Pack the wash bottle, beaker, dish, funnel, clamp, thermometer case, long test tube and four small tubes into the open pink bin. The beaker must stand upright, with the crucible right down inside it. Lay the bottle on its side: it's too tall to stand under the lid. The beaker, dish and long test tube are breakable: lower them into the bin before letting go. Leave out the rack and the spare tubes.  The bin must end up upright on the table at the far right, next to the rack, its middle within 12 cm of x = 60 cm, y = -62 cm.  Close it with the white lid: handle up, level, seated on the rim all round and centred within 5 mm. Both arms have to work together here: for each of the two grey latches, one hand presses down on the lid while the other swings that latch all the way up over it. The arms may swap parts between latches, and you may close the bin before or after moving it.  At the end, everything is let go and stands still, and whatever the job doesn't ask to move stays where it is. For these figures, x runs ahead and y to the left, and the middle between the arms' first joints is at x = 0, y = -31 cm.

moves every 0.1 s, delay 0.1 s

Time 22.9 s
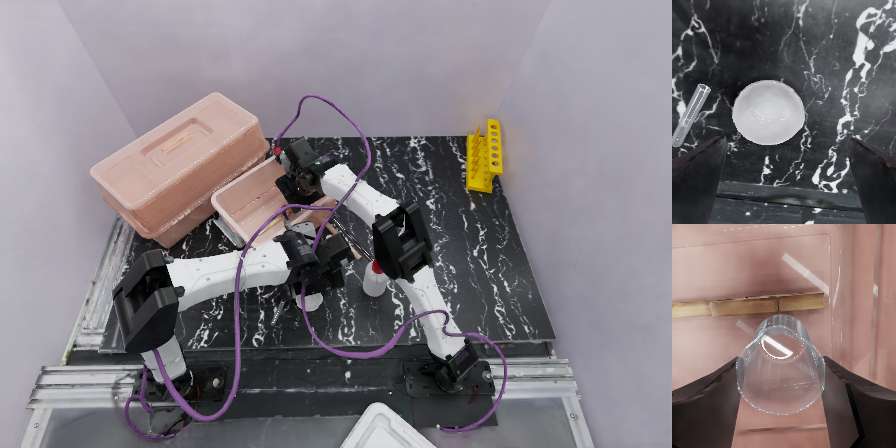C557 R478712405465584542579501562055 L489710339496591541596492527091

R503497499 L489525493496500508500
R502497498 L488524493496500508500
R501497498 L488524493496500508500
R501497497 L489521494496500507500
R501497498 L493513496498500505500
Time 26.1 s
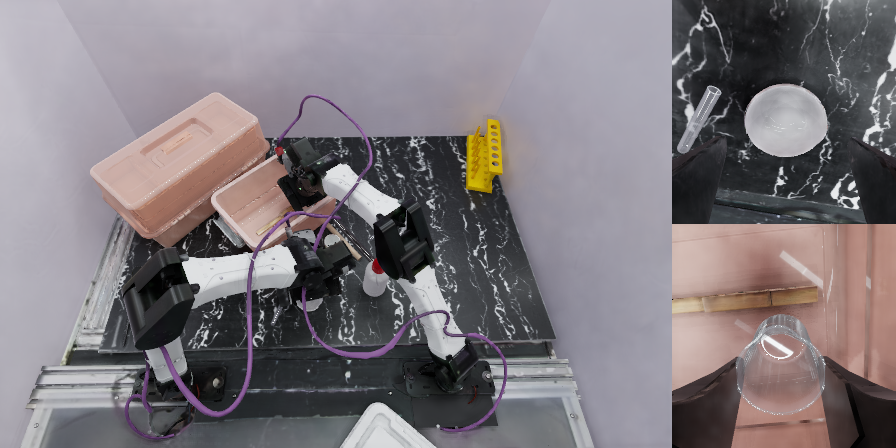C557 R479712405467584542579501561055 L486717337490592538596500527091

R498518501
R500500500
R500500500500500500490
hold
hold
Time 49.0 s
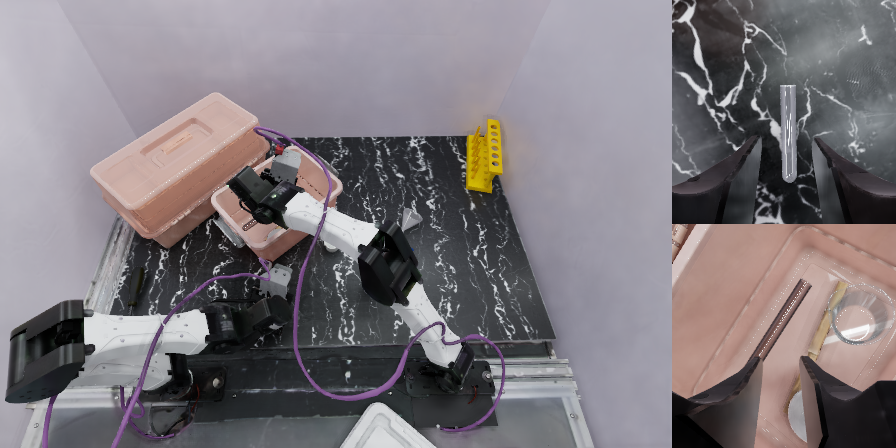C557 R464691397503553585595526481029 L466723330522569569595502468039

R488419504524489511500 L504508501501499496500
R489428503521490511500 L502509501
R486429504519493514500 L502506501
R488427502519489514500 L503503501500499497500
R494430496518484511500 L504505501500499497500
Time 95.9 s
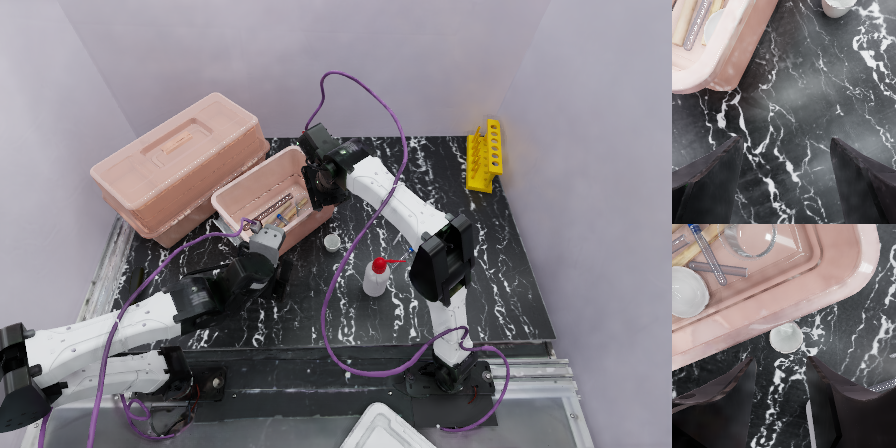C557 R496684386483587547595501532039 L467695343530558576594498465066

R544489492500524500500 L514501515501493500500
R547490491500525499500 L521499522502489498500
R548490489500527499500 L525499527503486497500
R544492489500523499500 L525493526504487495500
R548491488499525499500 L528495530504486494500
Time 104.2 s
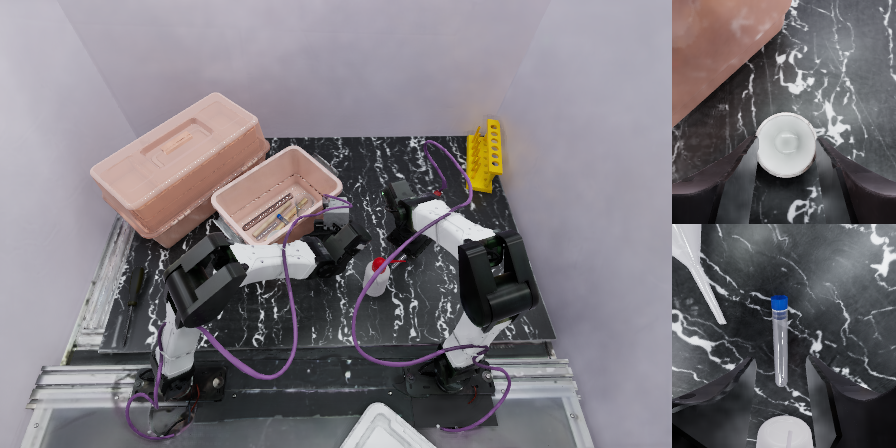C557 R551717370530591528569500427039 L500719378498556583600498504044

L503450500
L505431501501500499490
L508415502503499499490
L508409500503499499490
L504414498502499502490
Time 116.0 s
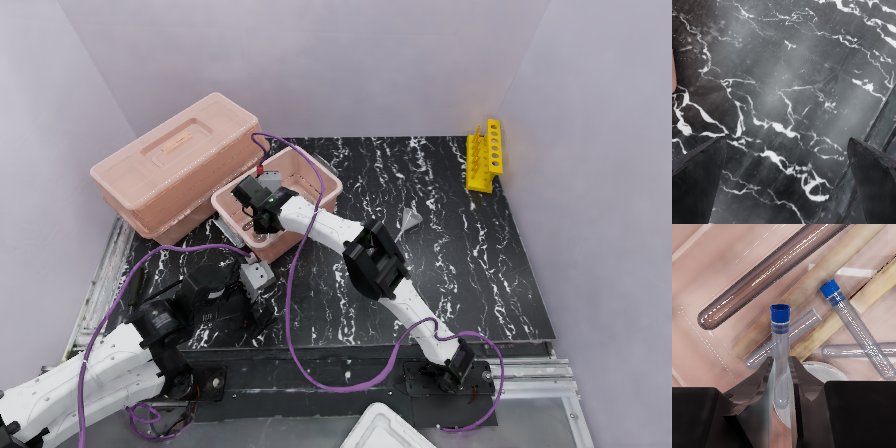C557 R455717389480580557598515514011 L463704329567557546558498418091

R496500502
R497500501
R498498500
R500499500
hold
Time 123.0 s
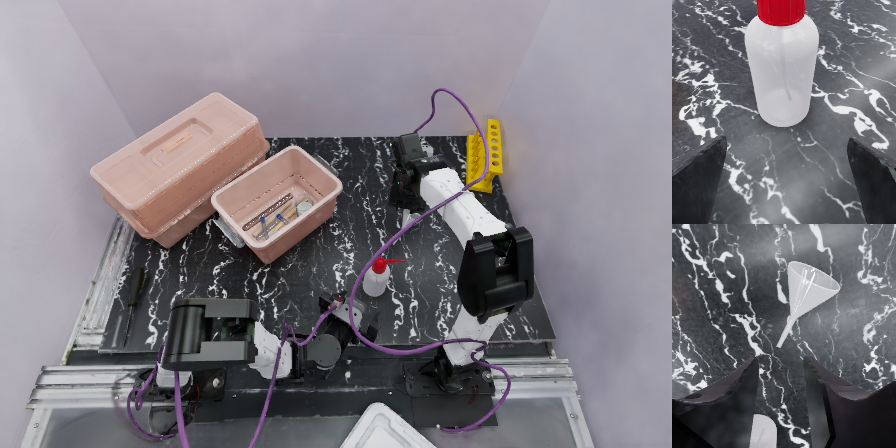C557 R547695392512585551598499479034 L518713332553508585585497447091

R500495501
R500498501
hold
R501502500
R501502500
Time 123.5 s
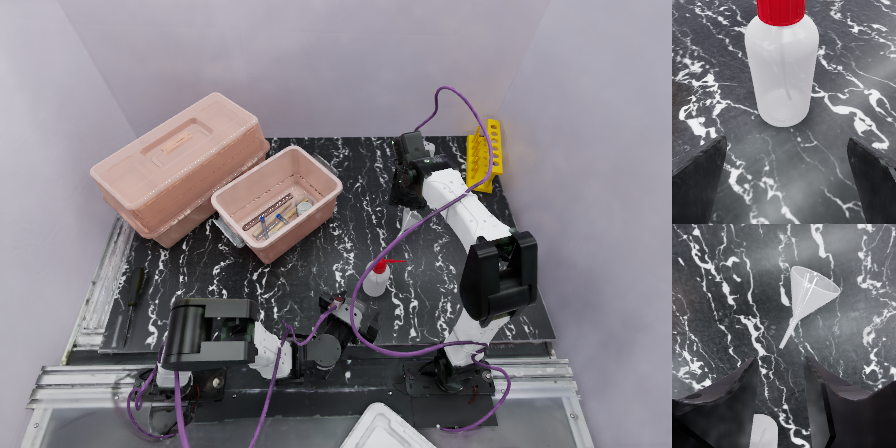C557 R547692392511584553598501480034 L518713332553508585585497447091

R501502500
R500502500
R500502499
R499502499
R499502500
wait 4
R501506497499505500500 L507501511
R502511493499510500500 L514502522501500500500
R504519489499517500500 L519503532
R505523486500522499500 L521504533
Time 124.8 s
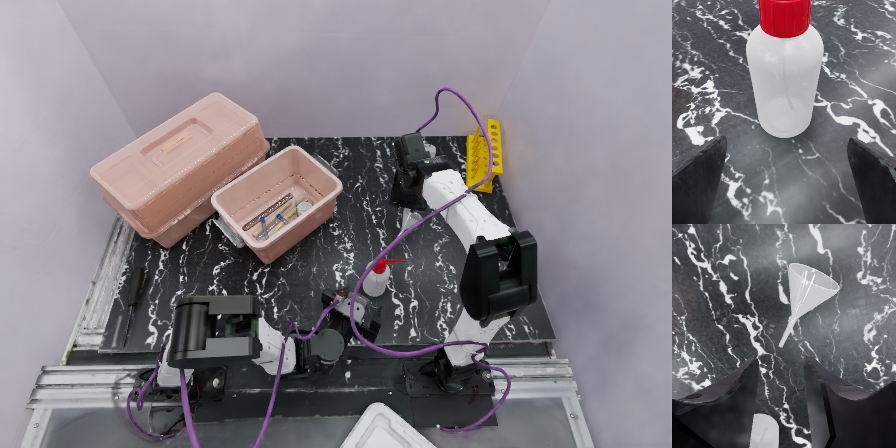C557 R548694391512585551597501476034 L520713337551508586586496449091

R505523487502526499500 L520503526
R503522488503527499500 L519502521501503502500
R504522492504526499500 L516503516501503503500
R504524496504523498500 L513504515501503503500
R503527503504516498500 L510504512501502503500
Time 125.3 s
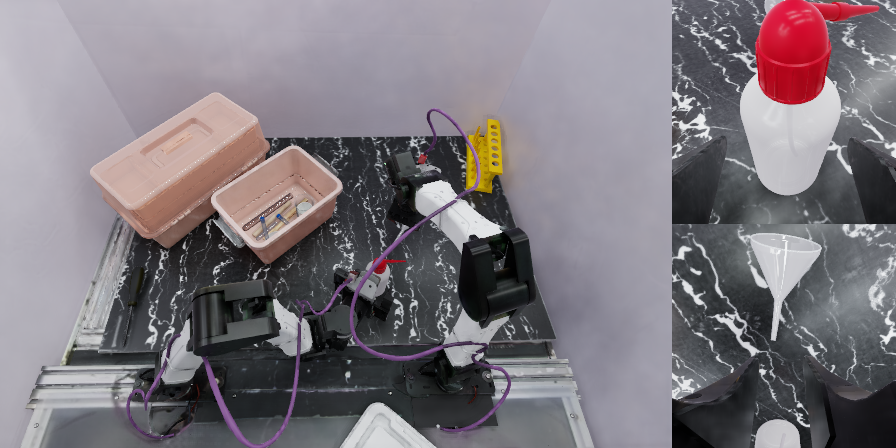C557 R549704385524586544588500452034 L527713348551507586586495450091

R501530508503511497500 L508504510500502503500
R500531510502506497500 L505503505500502503460
R500529511502504497500 L503502501500502502460
R500519509502503497500 L502502499500501502471
R500511506502502497500 L501501498501501501493
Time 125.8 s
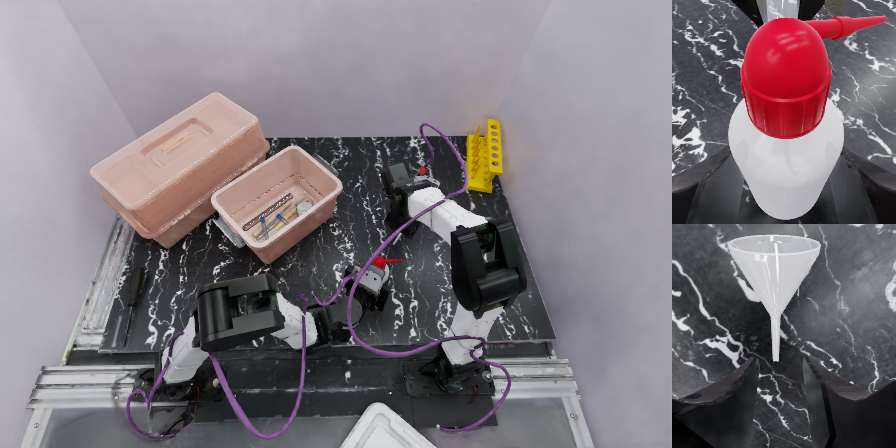C557 R549715386529586542582500443034 L529714352551508585586496449058

R501505504502502497500 L501501498501501501493
R502503502502502497500 L501501498501501501493
R502503500501502497500 L500487497
R502503499500502497500 L500473496500501500504
R502503499500502497500 L495460499
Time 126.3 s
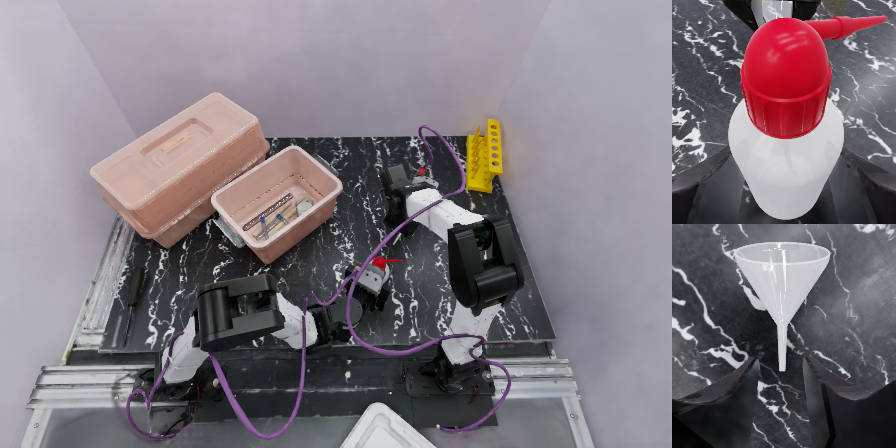C557 R549716388529585544582502443034 L529714352552508585586497448057

R501503499 L490447502498501498500
R501502499 L488443504498500496500
L482447510497500496490
L477457513495500498490
L475463515493500499504
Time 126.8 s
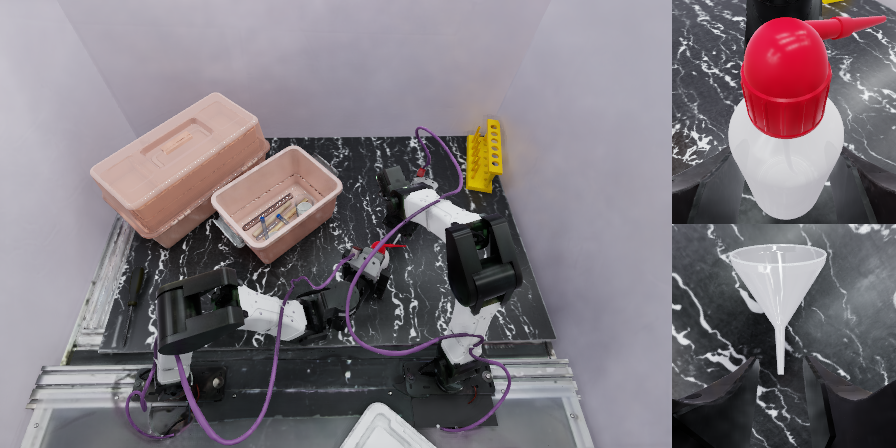C557 R549717388532584544581500441034 L526697354552508585585495448057

L479472511494500499500
L480470509494501499500
L481468508494502499500
L478461512494502498500
L483459510495501495500
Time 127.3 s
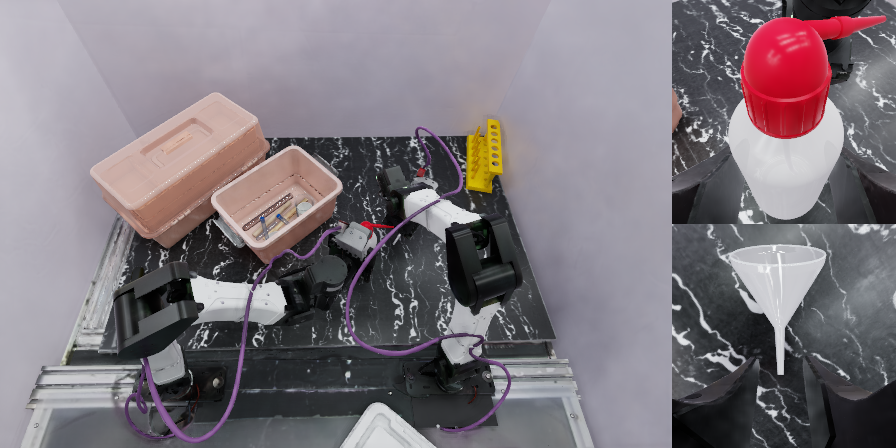C557 R550717388532584544581500441034 L518689359552515584585494448057

L482456510495501495500
L482460509494501496500
L477460512493501497500
L481466509495500497500
L476468509494498499500
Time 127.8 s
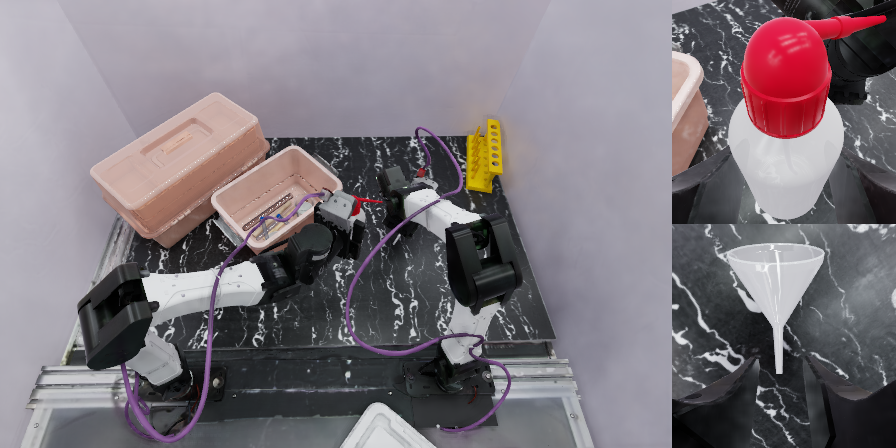C557 R550717387532584543581499441034 L511676366552519583586490449057

L472474510493497502500
L467475513491495503500
L459478516490491505500
L456483515489490507500
L461491510490491508500
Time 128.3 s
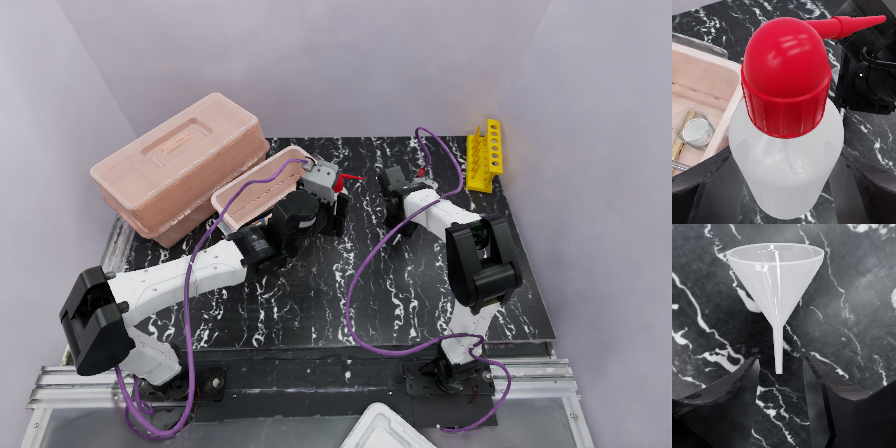C557 R550717387532584543581499441034 L500668373545529584589490456057

L458499510488489510500
L457503510487487511500
L465502508489488508500
L462507511488486509500
L458513512486484511500
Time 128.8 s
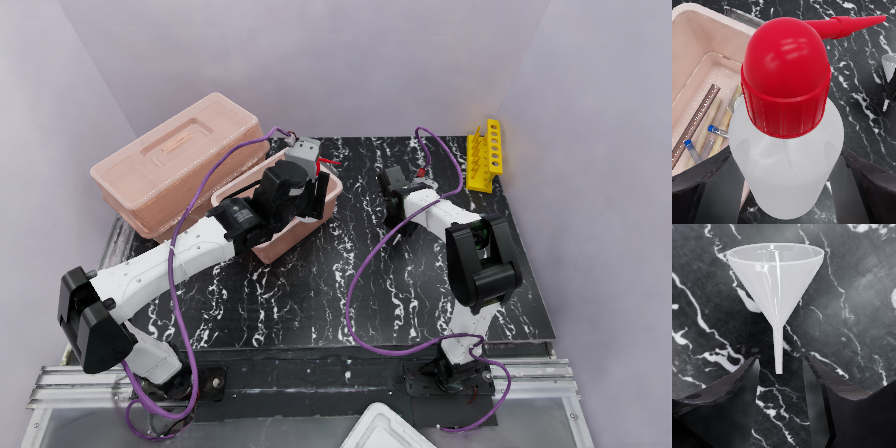C557 R550717387532584543581499441034 L487666378530545584595495468057

L463511510489486510500
L459509512488484510500
L457510511486484510500
L464506510489486508500
L461511510486487510500
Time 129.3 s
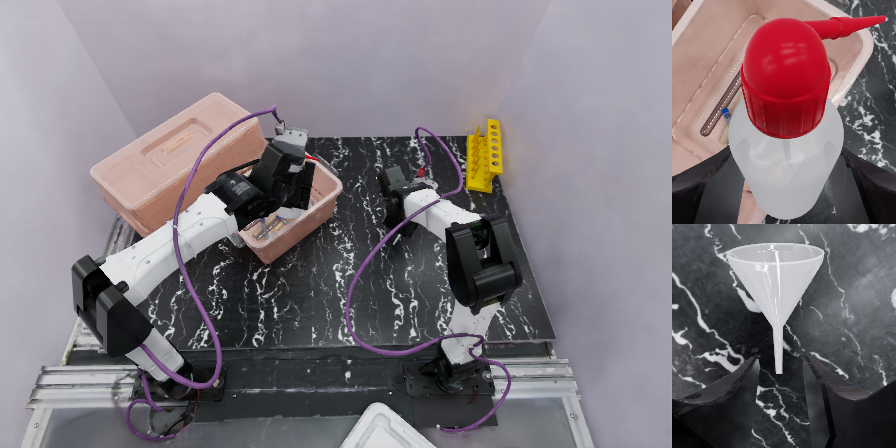C557 R550717387532584543581499441034 L475670383512561579598503483057

L460518507483489511500
L468513506486491509500
L469521505483495510500
L471527501480499511500
L475532503477504511500
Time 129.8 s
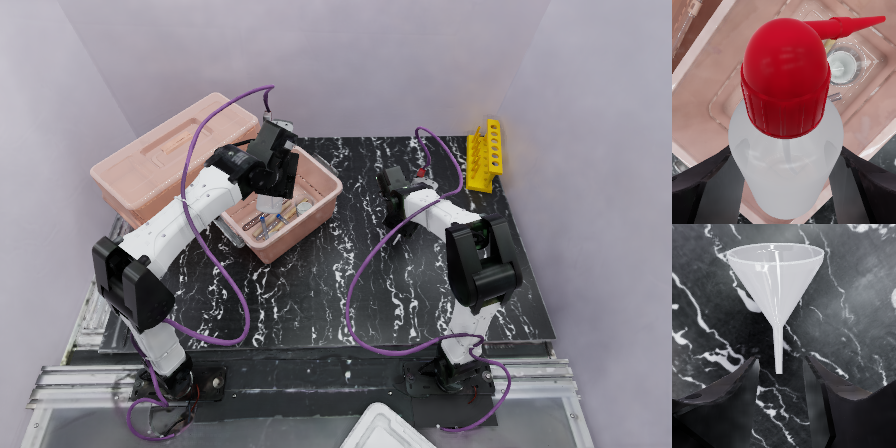C557 R550717387532584543581499441034 L463676388497574567599512492057

L475537503476507512500
L479541499475511513500
L484539496476514513500
L487537496477515514500
L486536497477515515500
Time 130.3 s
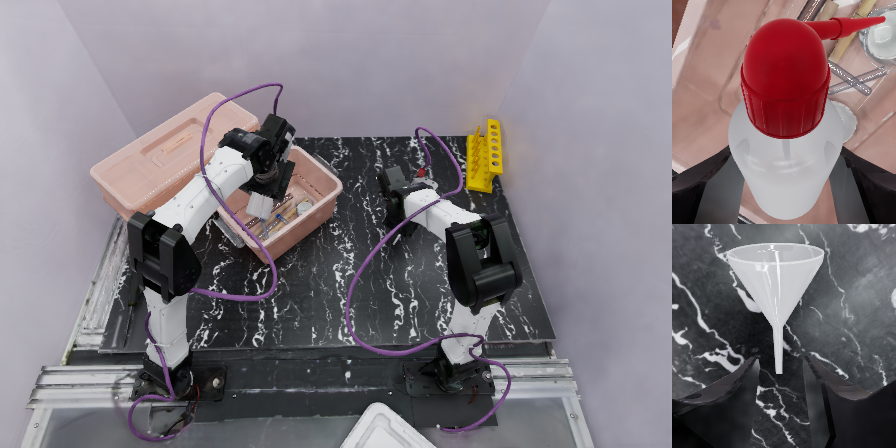C557 R550717387532584543581499441034 L456691392490589544596521479057

L484536498478515516500
L483535497479514516500
L483524493483510513500
L485518492487508511500
L487512492491506510500
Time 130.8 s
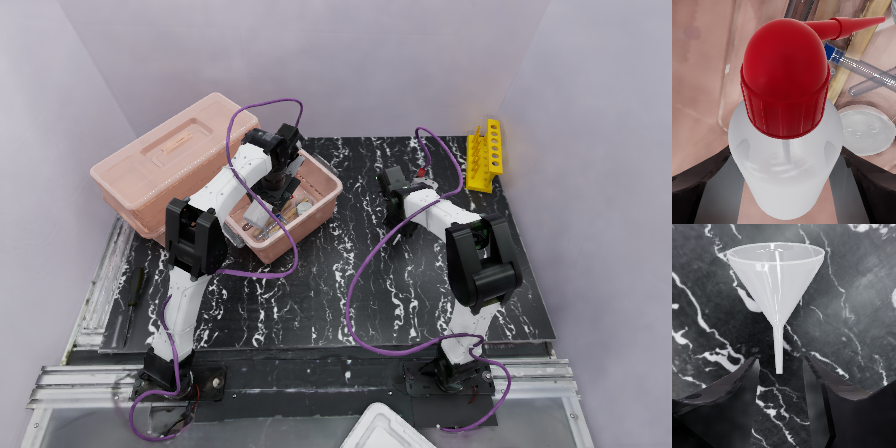C557 R550717387532584543581499441034 L453706395482595524587527459057

L488510495493505509500
L489511497494504508500
L489506497495503507500
L490504496497502507500
L490502496498501506500
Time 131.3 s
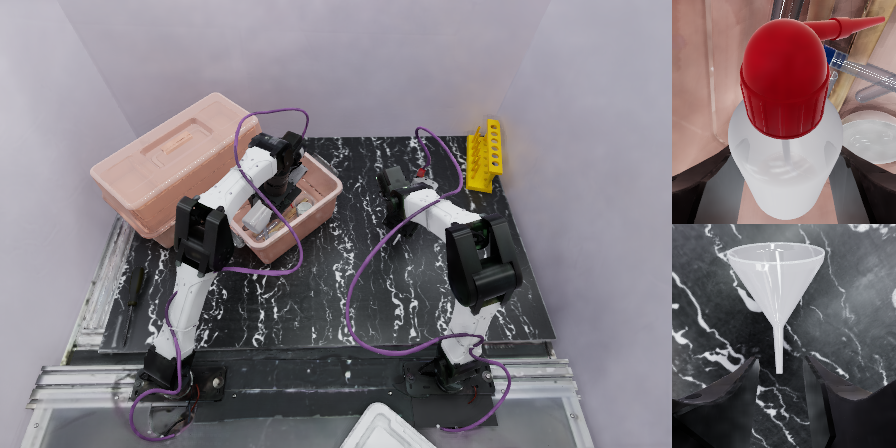C557 R550717387532584543581499441034 L452711394478596517583528452057

L490503497499500505500
L491505497499500505500
L491508496499500505500
L491509496499500505500
L491507496499500505500
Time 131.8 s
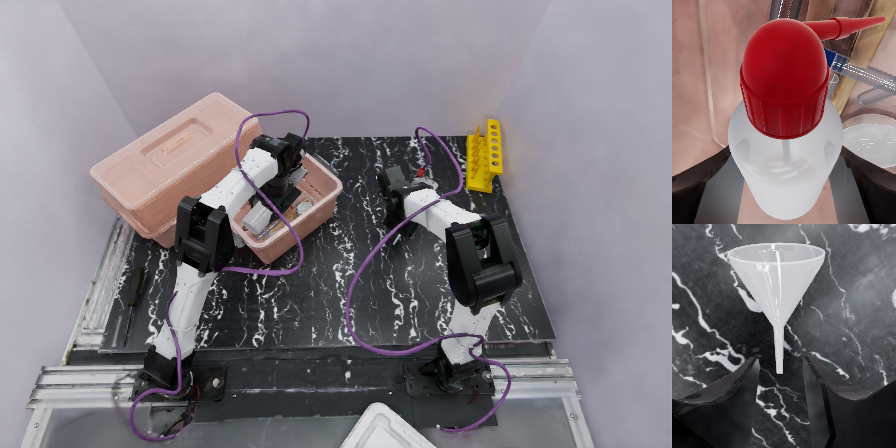C557 R550717387532584543581500441034 L452713394478596517583528451057

L492502498500500504500
L492500498500499504500
L492500497500499504500
L491500496499499505500
L491500496499499505500
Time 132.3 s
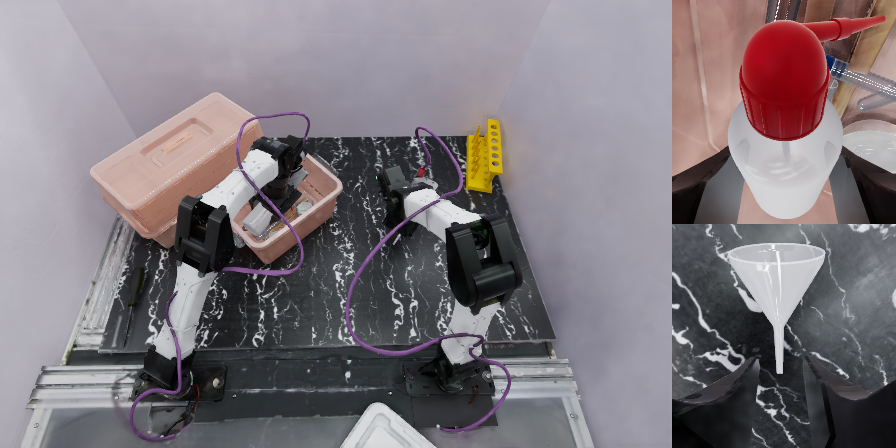C557 R550717387532584543581500441034 L452714394478596517582528451057

L491499496499499504500
L493500496499500503500
L494500495499500503500
L495499496
L497495497499500501490
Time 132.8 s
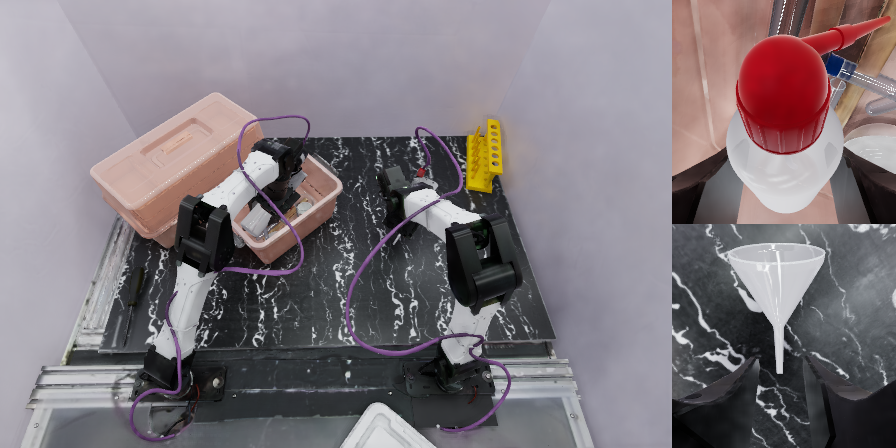C557 R550717387532584543581500441034 L450715394474595517581531451058

L499494498
L500494499500500499504
L500494499
L501494500
L501495500
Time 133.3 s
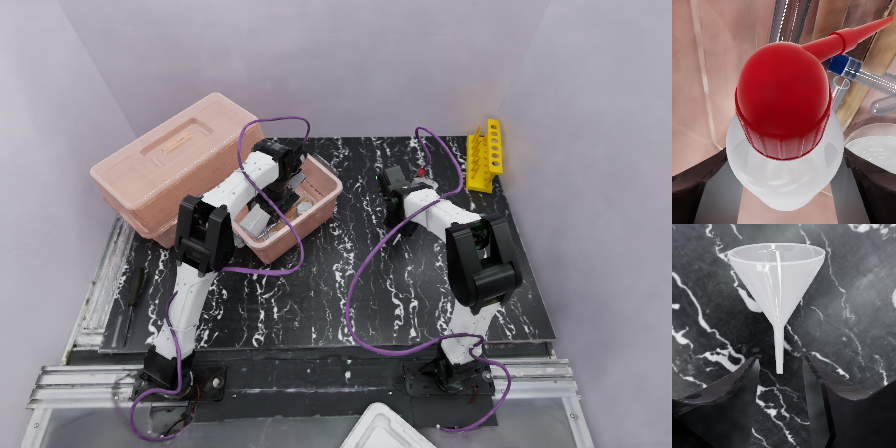C557 R550717387532584543581500441034 L449716394473595516581531451057

L502495501
L504495502
L504496503
L504497503
L504498503
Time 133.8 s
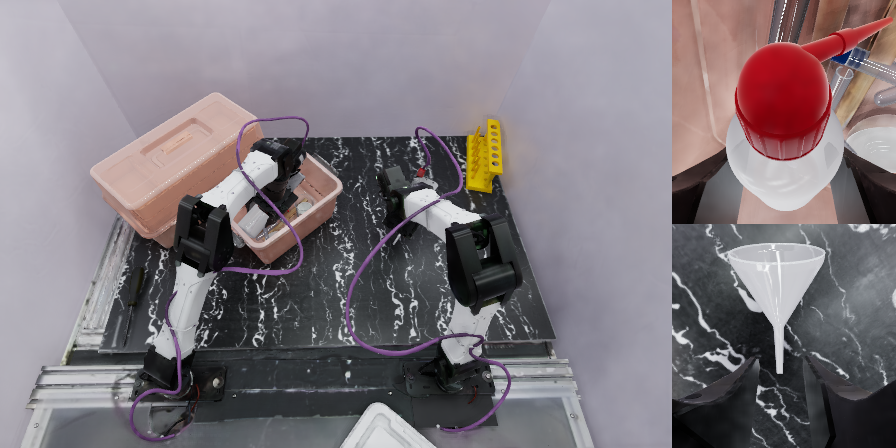C557 R550717387532584543581500441034 L449715393472595515581531451057

L504499503
L504500503
L504500503
L503500503
L503500503
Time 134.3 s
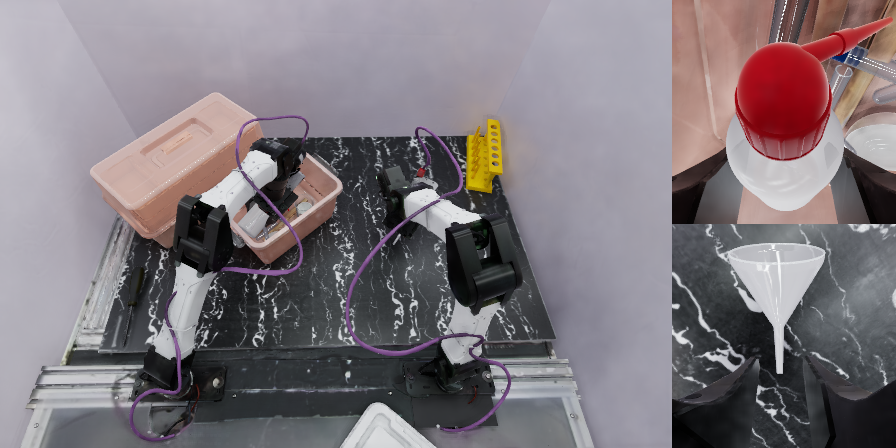C557 R550717387532584543581500441034 L449714393473595515581531451057

L502500502
L502500502
L501501501
hold
L500502499
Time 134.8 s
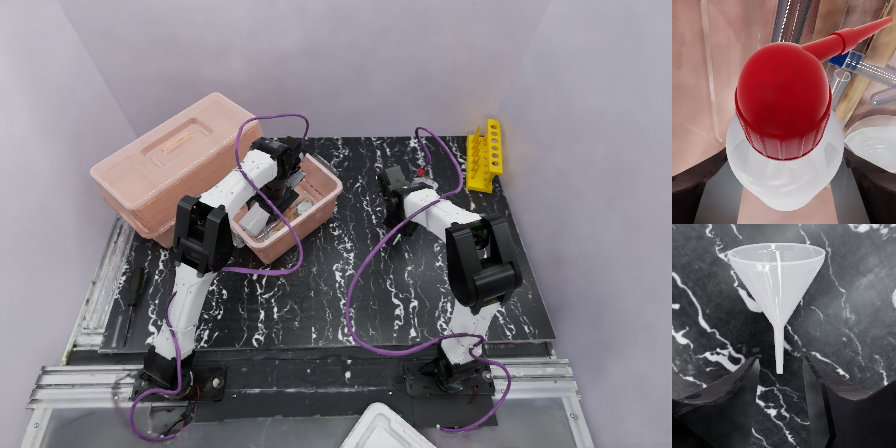C557 R550717387532584543581500441034 L450714394474595517582531451057

L500502498
L500502498
R500509499 L499502499499500501515
R500517498 L499502499499500501515
R500522498 L500492494499500501512
R500527495 L501482490
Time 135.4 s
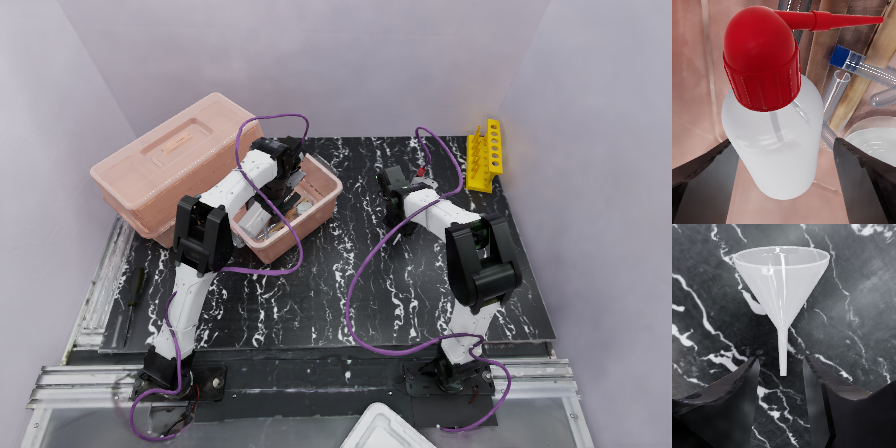C557 R549717388531584544581501441034 L450714394474595517582531451071

R501526493497500499500 L499469484500499498500
R501522494 L497457480500499495500
R501517494 L497460481501498495500
R501516493 L493461478500497492500
R501516492 L490467476498497490500
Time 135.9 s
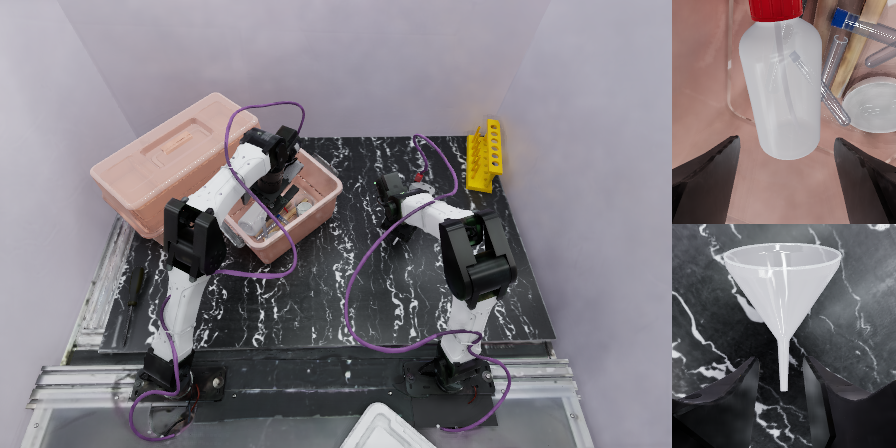C557 R549723388531584544581500441034 L450702391479596521583529452071

R502517491497500499500 L487470474497496488500
R502516491496500499466 L481469473498494485500
R502514491496500499466 L478469473501493483500
R501514491497500499479 L483479478500495486500
R501512491497500499495 L485484482503494485460
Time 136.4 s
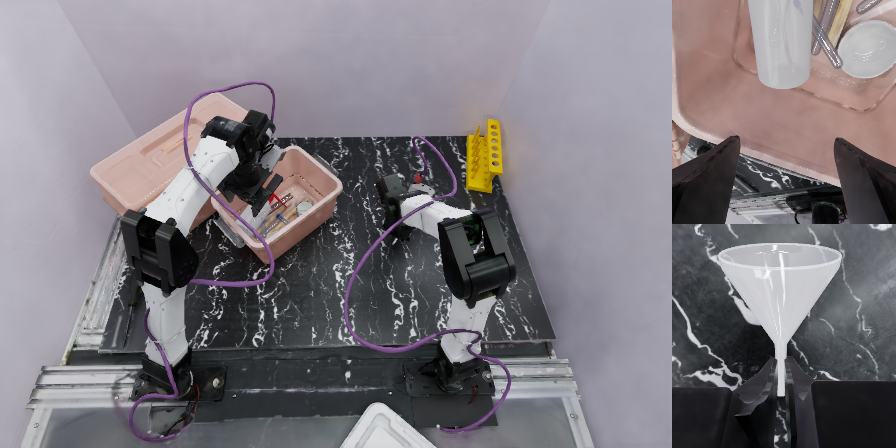C557 R549724388532584544581500441006 L444687382493597523589517458071

R501512491497500499495 L486490486506494484460
R501512491497500499495 L481498481507492484460
R501512491497500499495 L478495482511490484467
R501498492 L480494485515488485472
R501484493498500500495 L483497487516488486489
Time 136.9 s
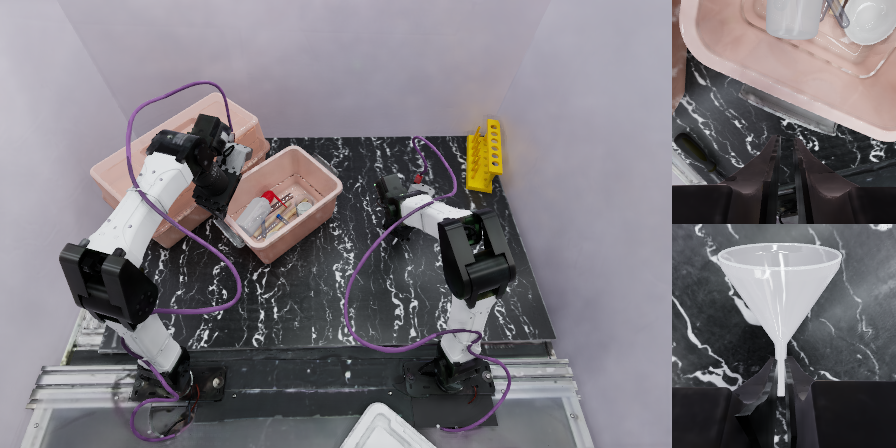C557 R549724388532584544581500441006 L434681372505595532595505468006

R500469494 L485504488515488489500
R499455496499499500495 L486508490514488492500
R498450500 L490508496512489494500
R495441503503496501495 L493508500510491495500
R495439501502494500495 L493509504508492496500
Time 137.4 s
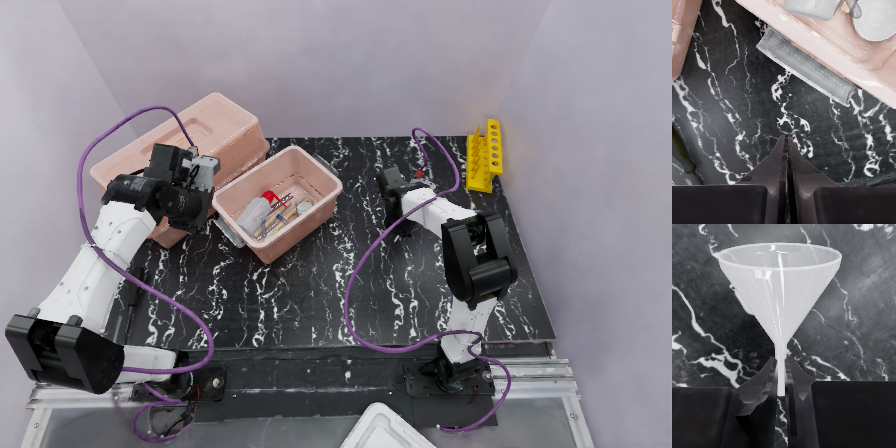C557 R549717388533585541581497441006 L428680362509587549598501481000

R494437499500493500495 L492512503506492497500
R496449497499494499495 L494511504504494498500
R495449496499493499495 L496508506503495498500
R494449493498492498495 L498506509502496499500
R492442495499491498495 L498508509501497499500
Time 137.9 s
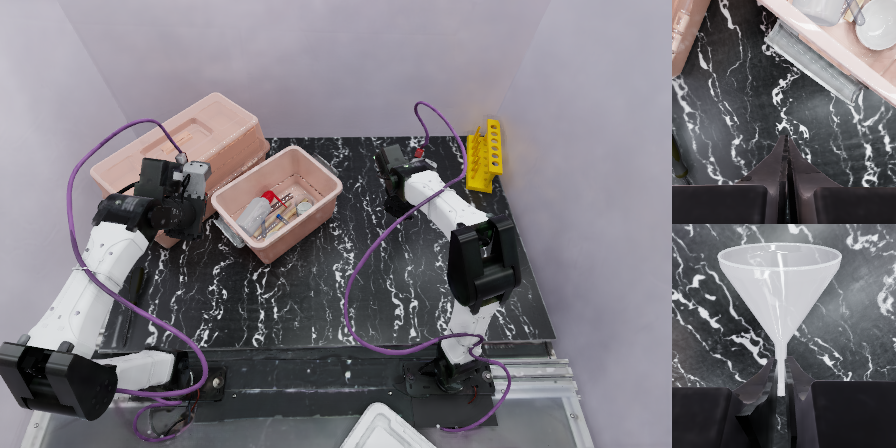C557 R547702390531585543584497446006 L426681360509583556599499485000

R494452496500492498495 L498509508
R488459496500492498495 L498510507
R482465496500491497495 L498508506
R477462500501491497495 L499506505
R469469505504491497495 L500504503
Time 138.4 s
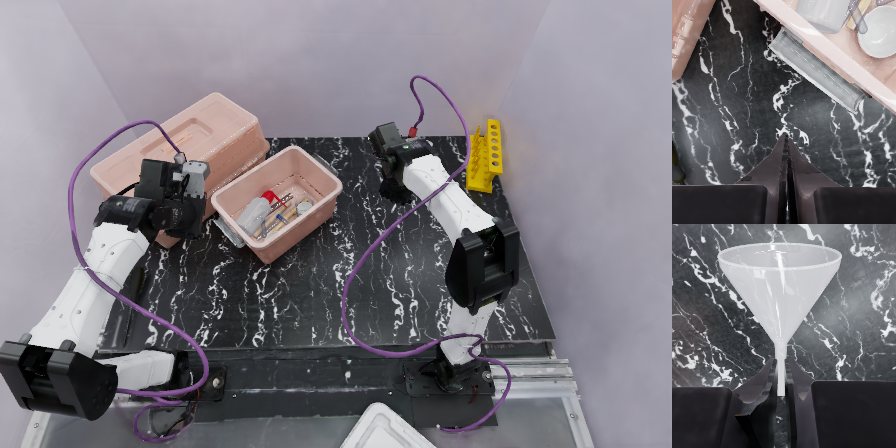C557 R541686392527583548589498454006 L426682362509582557599498487000

R468479506505492496495 L500503501
R472487506505494495495
R470487509507495495495
R469485513510496496495
R473484513510497497495
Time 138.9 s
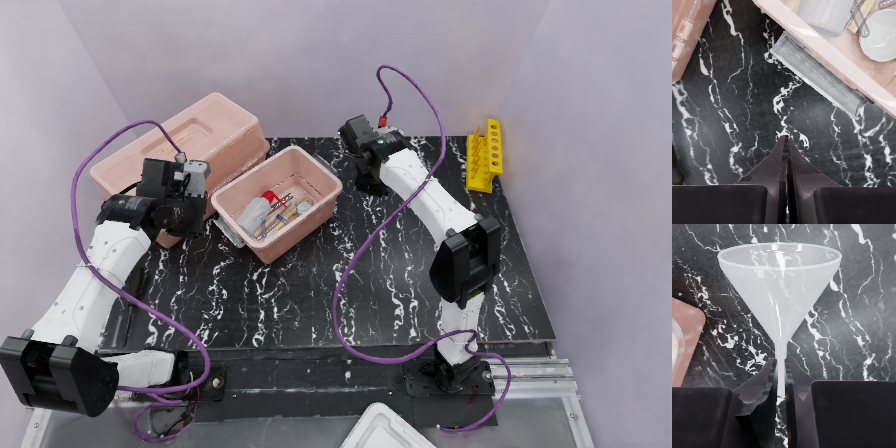C557 R525682394521581555594499465006 L426683362508582557599498488000

R470483515512497498495
R467482519513497499495
R470481519514498500495
R466481520514498500495
R465481519514498500495
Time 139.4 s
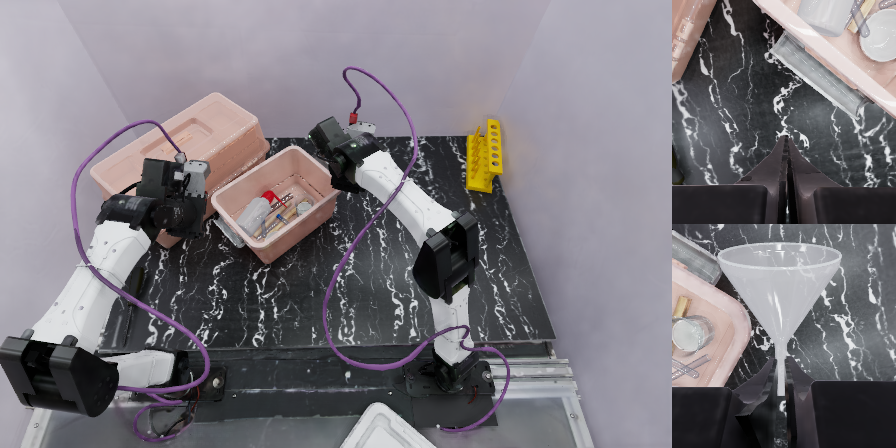C557 R511680397517576563596500473006 L426683362508582557599498488000

R468480520514498501495
R466481519514498501495
R465481519514498501495
R468479520514498501495
R465485517513498501495
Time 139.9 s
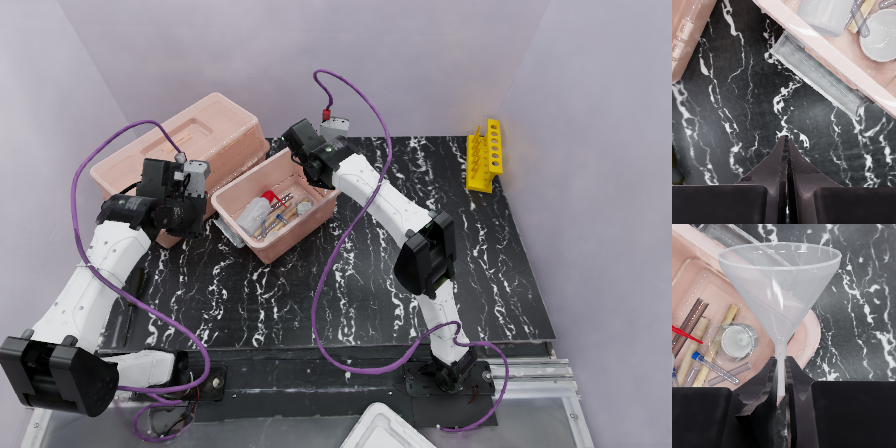C557 R496679401512569572598504480006 L426683362508582557599498488000

R465491515512497500495
R469491514512498500495
R470501511510498499495
R473508508508498499495
R478507508507499499495
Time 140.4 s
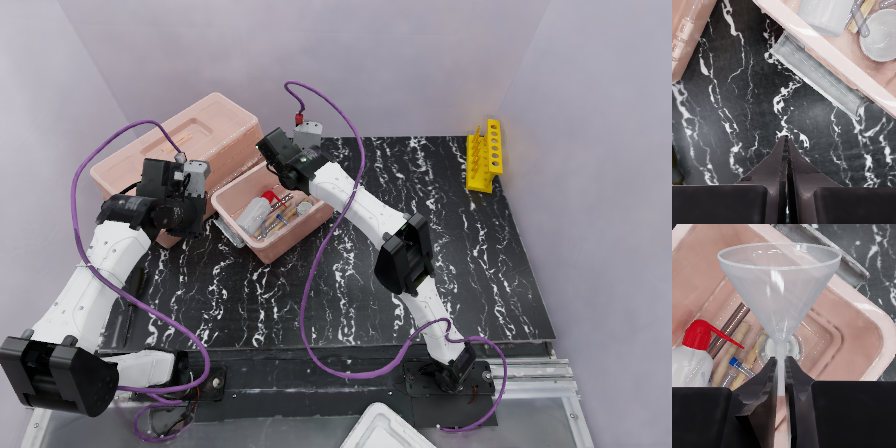C557 R482683404508563577599506486006 L426683362508582557599498488000

R481514505505499499495
R484519502504500498495
R487518502504501499495
R488526499502501498495
R488531498501501497495
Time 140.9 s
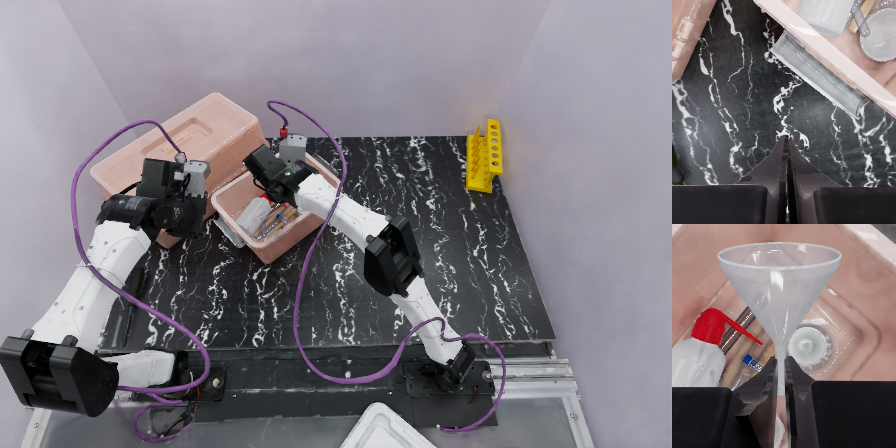C557 R474692403506563578599504489006 L426683362508582557599498488000

R490530498501501498495
R492528499501502498495
R495522500
R496515503503503500495
R497512503503502500495
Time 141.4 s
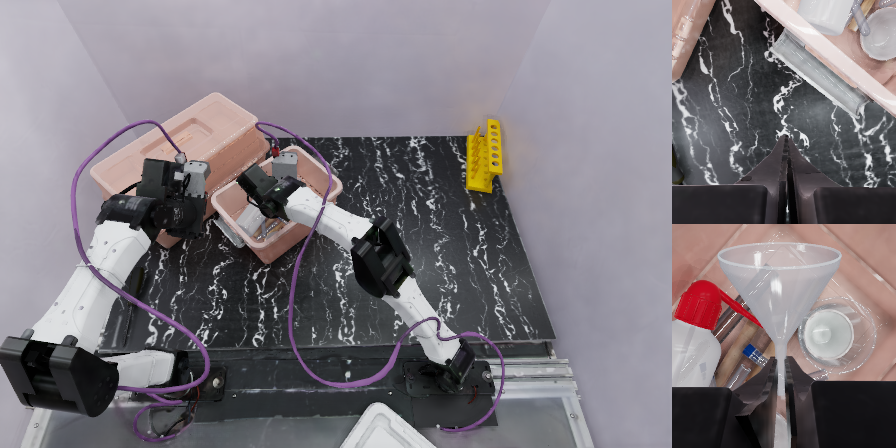C557 R470706400507566575600500491006 L426683362508582556599498488000

R498507503503502500495
R500506503503502500495
R501506503503502500495
R501507503503502499495
R501506503503502500495
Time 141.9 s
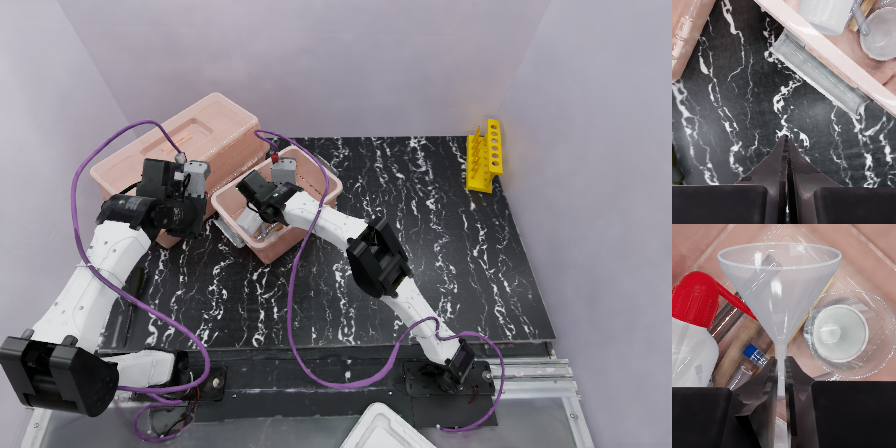C557 R469711400507566575600500491006 L426683362508582556599498488000

R501505504503502500495
R502505503503502500495
R501501503503502500495
R501499503503502500495
R501496503503502500495
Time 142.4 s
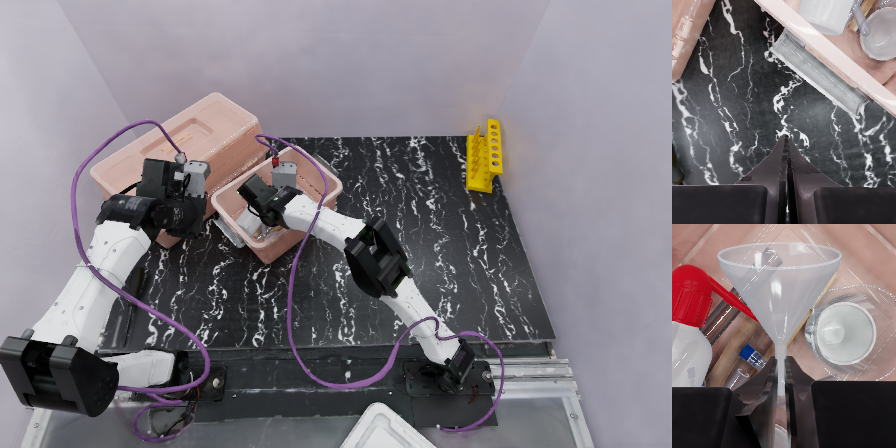C557 R469714400507566575600500491006 L426683362508582556599498488000

R501496503503502500495
R502496503503502500495
R502497503503502499495
R502498502502502499495
R502498501
hold
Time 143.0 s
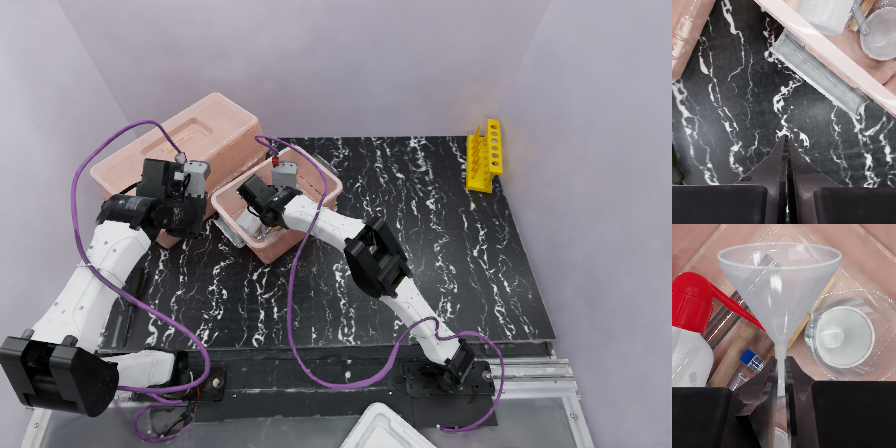C557 R469713401508564576599500489006 L426683362508582556599498488000

hold
hold
hold
R500500500500500500514
R500499500500500500513
R499486497501499500512
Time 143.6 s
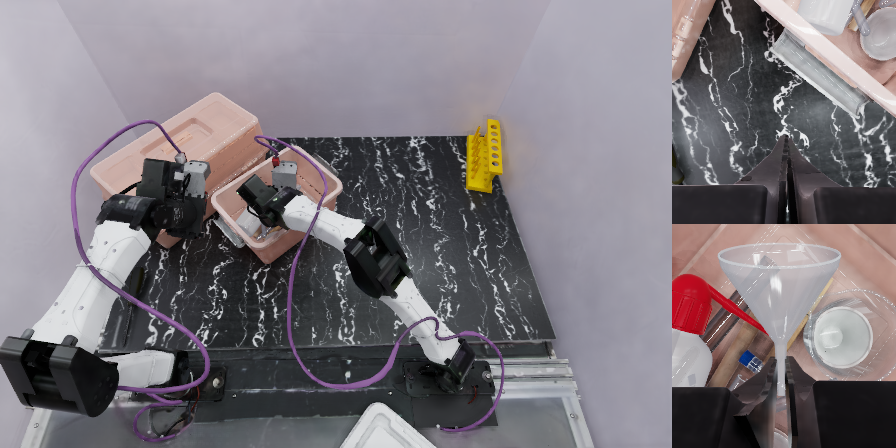C557 R469713401509564577599500489012 L426683362508582556599498488000

R497472494
R494458493504496500500
R491444494507493500500
R491438495509491500500
R495442498508492500500
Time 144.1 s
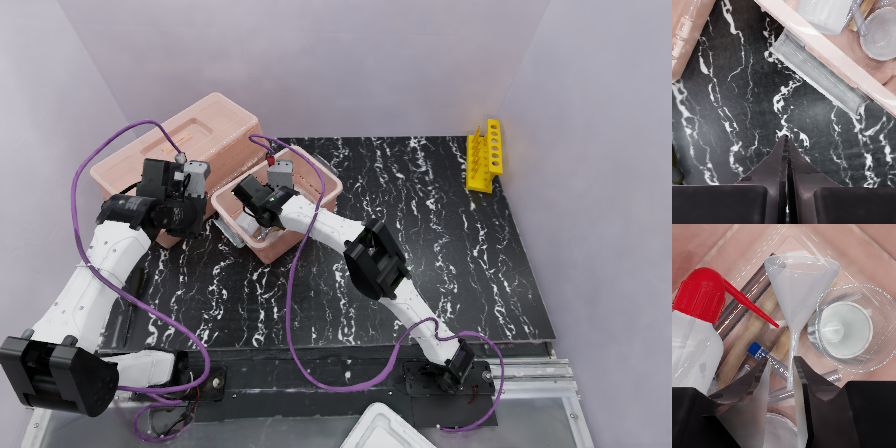C557 R467710399508563578600498492018 L426683362508582556599498488000

R494431500511491502500
R492425501513490503500
R489420500515488504500
R490431499513490504500
R491436490512486504500
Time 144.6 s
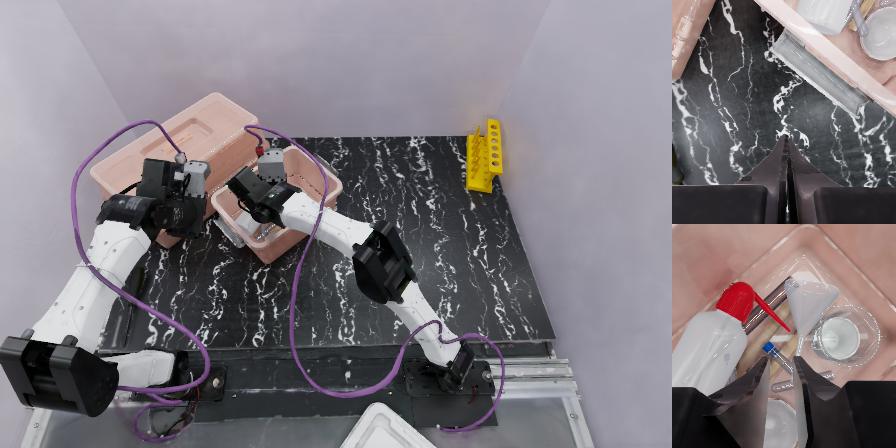C557 R464695398500556583600497502018 L426683362508582556599498488000

R492441483511483503500
R493449481510483502500
R488449473509479505500
R486454465508475507500
R488464468506477506500
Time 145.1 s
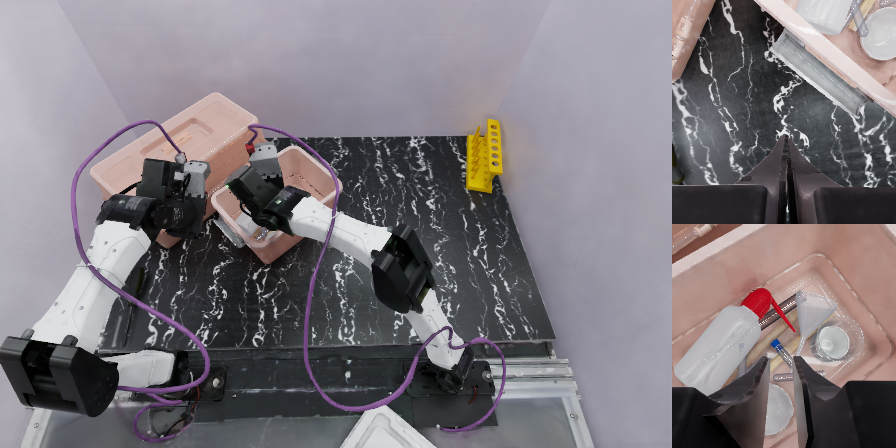C557 R463683391487548587598494518018 L426683362508582556599498488000

R488468464505476507521
R487471463505475508521
R491479463503477507515
R491478459503475507500 L507498500502503500540
R491476457504474509500 L515495500504507499540
